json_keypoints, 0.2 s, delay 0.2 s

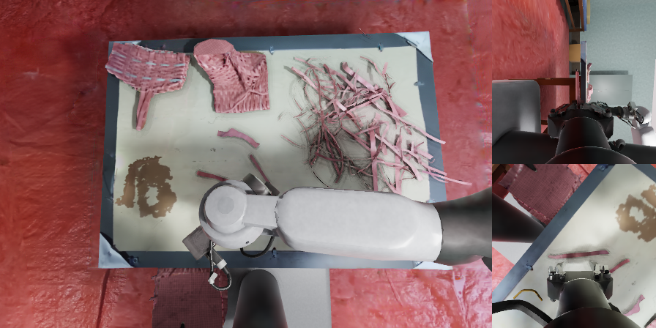R 257 59 13, -6 7 -100, 76 66 0, 68. L -19 192 -20, 99 0 -15, 15 0 99, 4. Camera 300 1 698, 12 4 -99, 0 -100 -5
{"right": {"points": [264.7, 51.0, 132.8, 224.1, 30.1, 13.4, 290.7, 87.9, 13.2]}, "left": {"points": [-137.5, 191.6, -1.2, -17.1, 192.1, -7.7, -20.8, 192.0, -31.4]}}

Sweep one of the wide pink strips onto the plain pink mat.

{"right": {"points": [266.0, 52.2, 128.1, 225.8, 31.7, 8.6, 292.1, 89.0, 8.6]}, "left": {"points": [-118.8, 191.4, -9.0, 1.6, 192.0, -13.7, -0.9, 192.1, -33.6]}}
